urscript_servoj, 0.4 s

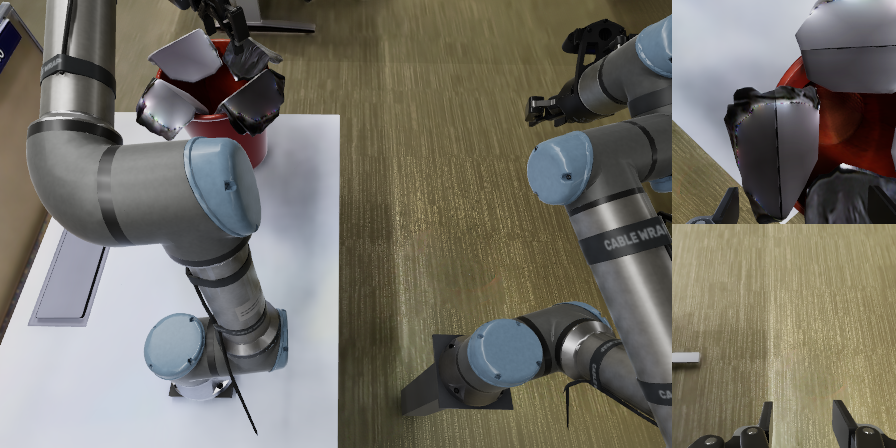R joints -73 -54 -112 -78 81 16, 377 -372 1197, 47 -1 -88, -2 -100 1, 44. L joints -82 -101 -64 -106 90 231, 569 248 1198, -1 0 -100, 68 73 -1, 87. Camera -161 9 1763, 48 0 -88, 2 -100 1
servoj([-1.2733, -0.9449, -1.9502, -1.3549, 1.4182, 0.2753]) # right
rq_move(127) # right
servoj([-1.4359, -1.7598, -1.1175, -1.8424, 1.5690, 4.0233]) # left
rq_move(2) # left

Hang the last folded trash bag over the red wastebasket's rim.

rq_move(125) # right
servoj([-1.4273, -1.7787, -1.0634, -1.8771, 1.5689, 4.0320]) # left
rq_move(0) # left
